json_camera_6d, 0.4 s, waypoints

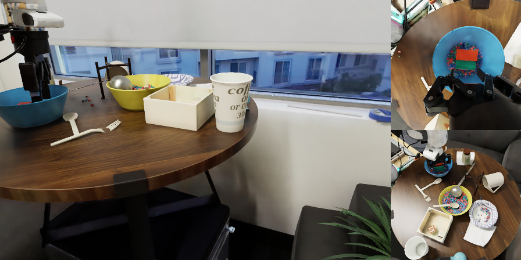R -380 -73 648, -2 93 36, -27 -35 90, 72. Camera 245, -2 -91 -42
{"arm": {"position": [-0.380, -0.073, 0.648], "rotation": [-0.964, 0.077, -0.256, -0.267, -0.348, 0.899], "gripper": 0.072}}

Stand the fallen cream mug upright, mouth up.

{"arm": {"position": [-0.358, -0.191, 0.669], "rotation": [-0.900, 0.160, -0.405, -0.436, -0.337, 0.835], "gripper": 0.071}}
